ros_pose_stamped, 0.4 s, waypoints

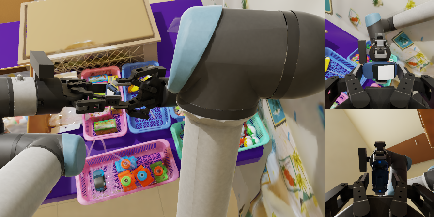R 387 59 273, -27 86 44, -54 24 -80, 44. L 382 82 283, 26 -86 -44, -80 -44 40, 63. Camera -2 -3 806, 54 -5 -84, -10 -99 0
right_pose: {position: {x: 0.3869, y: 0.0588, z: 0.2726}, orientation: {x: -0.528, y: 0.042, z: 0.315, w: 0.788}}
right_gripper: {position: 0.0438}
left_pose: {position: {x: 0.3820, y: 0.0818, z: 0.2834}, orientation: {x: 0.778, y: -0.337, z: 0.343, w: 0.405}}
left_gripper: {position: 0.0628}

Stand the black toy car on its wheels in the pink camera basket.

right_pose: {position: {x: 0.3870, y: 0.0573, z: 0.2742}, orientation: {x: -0.554, y: 0.041, z: 0.308, w: 0.773}}
right_gripper: {position: 0.0462}
left_pose: {position: {x: 0.3705, y: 0.1205, z: 0.3164}, orientation: {x: 0.778, y: -0.337, z: 0.343, w: 0.405}}
left_gripper: {position: 0.0491}
